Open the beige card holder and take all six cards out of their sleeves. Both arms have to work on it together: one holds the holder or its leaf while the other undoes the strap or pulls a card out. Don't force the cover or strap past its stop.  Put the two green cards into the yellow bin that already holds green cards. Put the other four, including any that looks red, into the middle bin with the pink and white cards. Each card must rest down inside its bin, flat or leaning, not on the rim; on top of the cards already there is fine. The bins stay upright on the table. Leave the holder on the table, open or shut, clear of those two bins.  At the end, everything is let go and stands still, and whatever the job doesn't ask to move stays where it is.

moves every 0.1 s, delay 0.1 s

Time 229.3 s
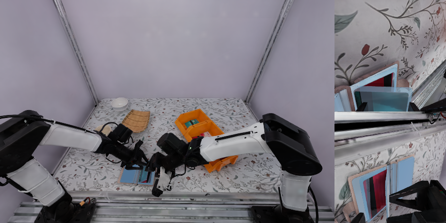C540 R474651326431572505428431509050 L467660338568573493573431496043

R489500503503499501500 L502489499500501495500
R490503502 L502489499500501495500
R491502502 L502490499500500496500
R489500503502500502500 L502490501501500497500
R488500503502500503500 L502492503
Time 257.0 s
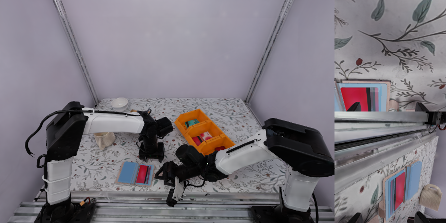C540 R484658320421561504440420505056 L476658343504600499600496494059

R505493499 L485499489500499506500
R505493499 L486499489500500506500
R505494499 L486499490500500506500
R505494499 L485500490500500506500
R504494499 L485500491500499506500
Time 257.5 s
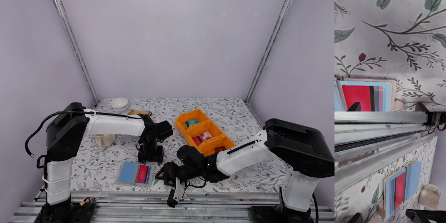C540 R485657320420560505440420505056 L474660341500600498600500493059

R502496500 L487498492500499505500
L488496494500499505500
R501502501 L489495495500499504500
R501502500 L489495496500499504500
L489495496500499504500
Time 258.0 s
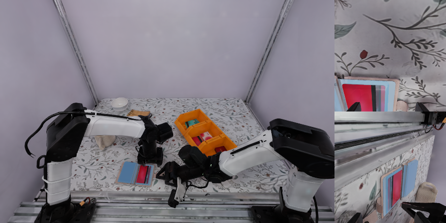C540 R485656320419559506441419504056 L473661340499600498600501494059

L489495496500500504500
L489495496500500504500
L490495496500500503500
L493495496
L497495498
L500496499
